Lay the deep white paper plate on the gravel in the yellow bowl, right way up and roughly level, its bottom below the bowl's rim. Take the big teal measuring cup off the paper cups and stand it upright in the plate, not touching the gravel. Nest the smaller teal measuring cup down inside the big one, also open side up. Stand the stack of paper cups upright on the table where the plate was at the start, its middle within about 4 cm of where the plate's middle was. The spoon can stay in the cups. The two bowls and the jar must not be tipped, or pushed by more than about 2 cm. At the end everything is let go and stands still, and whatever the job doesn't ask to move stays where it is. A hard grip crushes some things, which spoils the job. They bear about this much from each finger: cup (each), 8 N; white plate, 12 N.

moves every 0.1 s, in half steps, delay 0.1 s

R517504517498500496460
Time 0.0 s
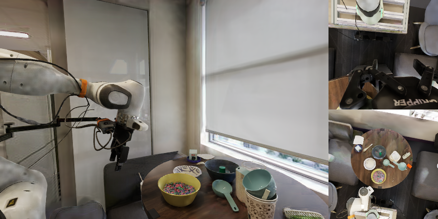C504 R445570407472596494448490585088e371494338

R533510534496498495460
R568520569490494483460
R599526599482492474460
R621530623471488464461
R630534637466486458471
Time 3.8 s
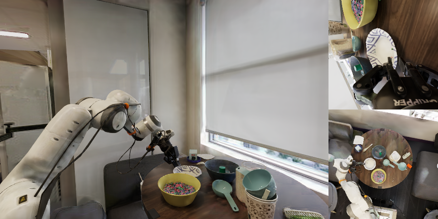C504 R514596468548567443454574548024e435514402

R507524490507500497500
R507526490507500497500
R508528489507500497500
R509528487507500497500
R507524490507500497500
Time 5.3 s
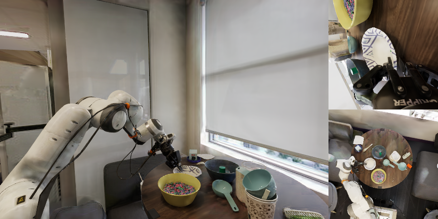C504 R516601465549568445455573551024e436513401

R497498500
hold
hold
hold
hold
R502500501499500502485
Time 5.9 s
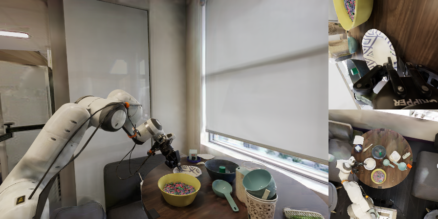C504 R516601465549568446455573551024e436513400

R500500503499500502485
R500500503499500502489
hold
hold
hold
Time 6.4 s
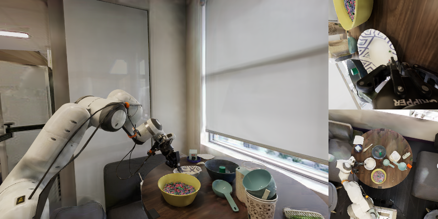C504 R516601465549568446455573551010e436513400

hold
hold
hold
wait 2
R501498498495500496500
R504494495492500494500
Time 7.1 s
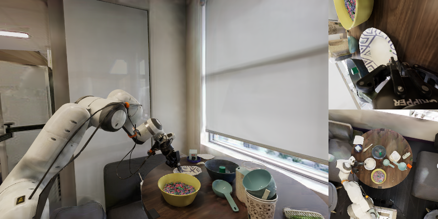C504 R516601465549568446454573551010e436513400

R505486494489500492500
R507480493490500490500
R503464500491500491500
R499450504495500494500
R495436494
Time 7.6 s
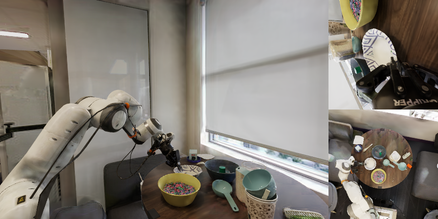C504 R516598465550565443456576548010e435513400

R489428482
R481408451501500498500
R471392427502500501500
R456396397505500504500
R450406372505500506500
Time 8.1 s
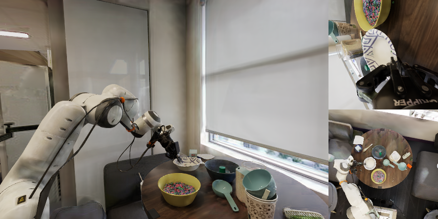C504 R515583461551565443457576548010e430506395

R441438353508500506500
R438468344508498506500
R434500339509496504500
R434520336508496503500
R440532358506498502500
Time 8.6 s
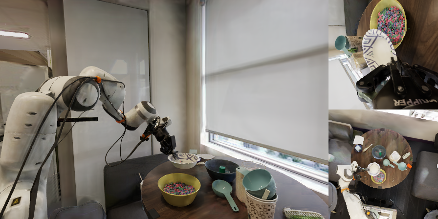C504 R507574438547569445454573551010e417494378

R449538379506498502500
R463530419507498500500
R475520450507498500500
R482512470507500500500
R488508479507500500500
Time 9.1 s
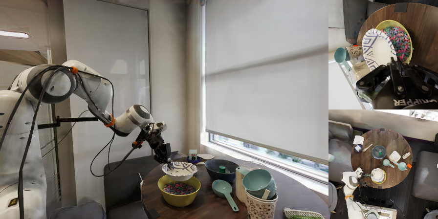C504 R502578425547569445453572551010e407489369

R492506484507500500500
R492506484
R493504485
R494502488
R496500495
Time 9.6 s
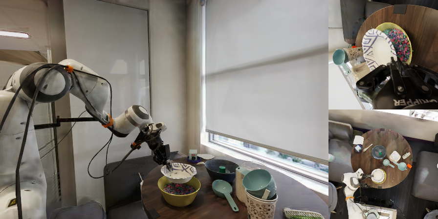C504 R501579423547571447453571553010e405489367

hold
hold
hold
R502502504
hold
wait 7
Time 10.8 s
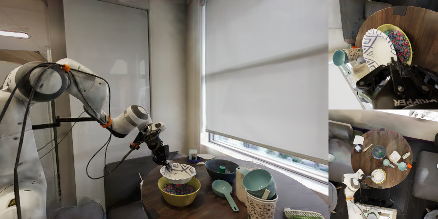C504 R501579423547571448453571553010e404489366

R502498504
R503498502
hold
hold
hold
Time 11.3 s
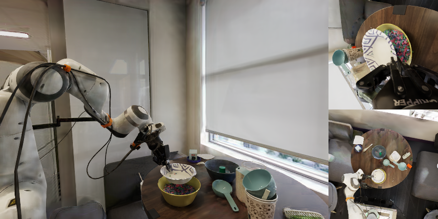C504 R501579423547571448453570553010e405489366

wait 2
R502510494504500505500
R504520491509500509500
R505532489512500514500
R508538486514500515500
R503534485511500513500
R499532487507498507500
R494530491504498505500
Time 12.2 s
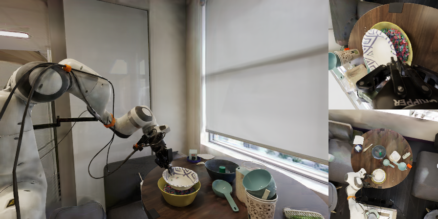C504 R503584422542577452449563558010e406489366

R493528493
R493522493
R493522493
R496524492
R496526492
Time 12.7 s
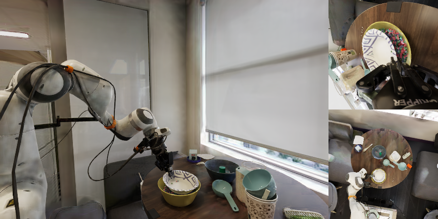C504 R503587422541578453447562558010e407489366

R496522492
R496516492
R496510492
R497506490
R497504490
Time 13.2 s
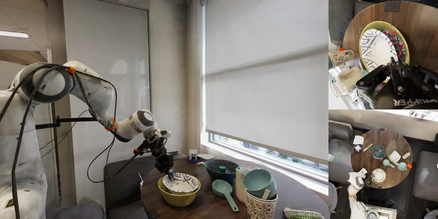C504 R503590422540579453447562558010e407489367

R497500493
R497496493
R498494496
R500494497
R501496498
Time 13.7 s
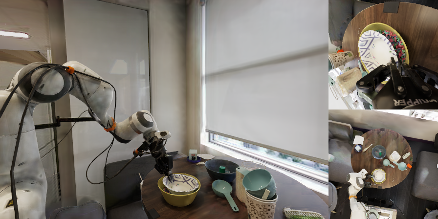C504 R502590421540579454447561559010e407489366

hold
hold
hold
hold
R503498500500500500509
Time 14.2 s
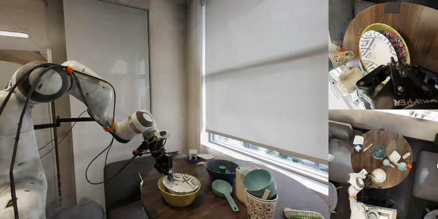C504 R502590421541579454447562558010e406489366

R503494500500500500509
R496484505500500500506
R492474511
R483462520
R476452527
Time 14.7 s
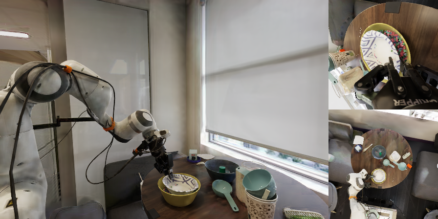C504 R503588421542578454448562559019e405489365

R472442529
R471436526
R474438518498502506500
R479442512497500508500
R483460507497500508500
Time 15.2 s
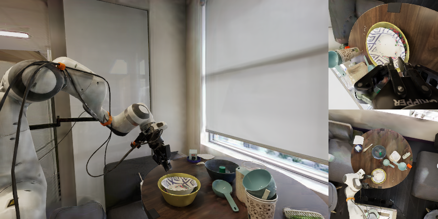C504 R501578424545577455450563559019e402488364

R484478505497500508500
R483490507497502510500
R483496507497502510500
R483496507497502510500
R484496508497500510500
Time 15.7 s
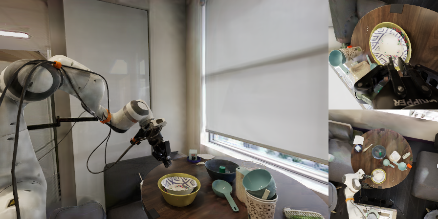C504 R500575424544577455450563559019e401488363

R487496508497500508500
R493498507
R498502506
R502504504
R503506502
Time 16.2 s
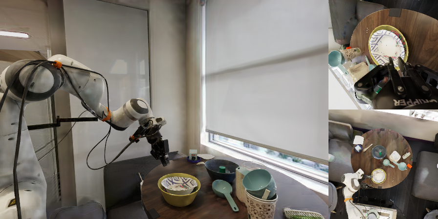C504 R498575425542578454447562558019e401488364

R503504500
hold
hold
hold
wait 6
R518494489500496500534
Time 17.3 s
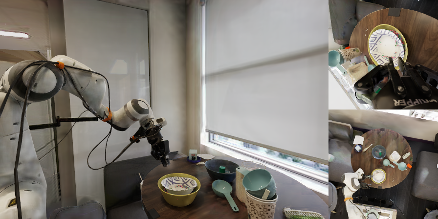C504 R499575425541578454447562558019e402488364

R535490479502492501534
R577480459503476502531
R610472447505462504521
R635466430506444502511
R641466422506430502500
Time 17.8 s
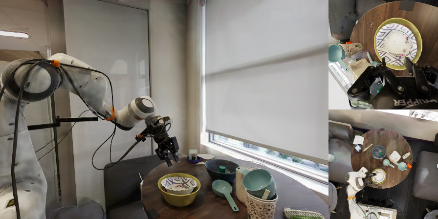C504 R513571419544581461438559552053e402488361

R638468419501420498500
R634468422499414494500
R630470426495414489500
R628472430493416485500
R623474436493426483500
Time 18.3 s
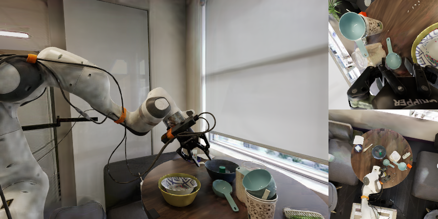C504 R542563402560579488422561516053e403488355

R620478444495436484500
R600486461495454486500
R582492478494468491500
R555496503496480495500
R533500519498486496500
